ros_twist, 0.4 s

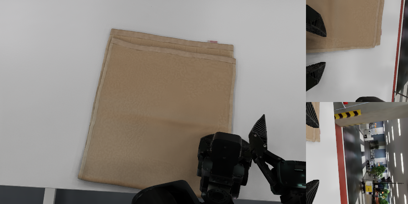R 438 -256 169, 99 1 -12, 0 -100 -8, 96. L 415 -164 30, 76 -20 -61, -16 -98 13, 55. Camera 147 -12 866, 38 3 -92, 7 -100 0

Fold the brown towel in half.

right_twist: {linear: {x: 0.000, y: 0.000, z: 0.000}, angular: {x: 0.00, y: 0.00, z: 0.00}}
right_gripper: {position: 0.096}
left_twist: {linear: {x: 0.006, y: -0.004, z: -0.024}, angular: {x: 0.00, y: -0.01, z: 0.01}}
left_gripper: {position: 0.000}
